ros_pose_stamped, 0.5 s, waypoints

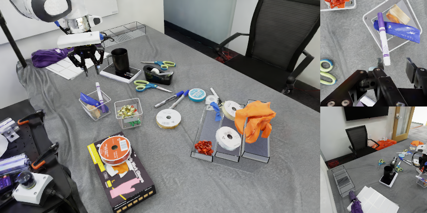R 434 47 174, -1 -7 -100, -89 46 -2, 38. Camera 234 -709 631, 42 61 -67, 80 -60 -4
pose: {position: {x: 0.4335, y: 0.0469, z: 0.1740}, orientation: {x: 0.520, y: -0.854, z: 0.026, w: 0.024}}
gripper: {position: 0.0379}

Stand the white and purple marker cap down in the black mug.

pose: {position: {x: 0.4422, y: 0.0618, z: 0.1431}, orientation: {x: 0.585, y: -0.811, z: 0.015, w: 0.025}}
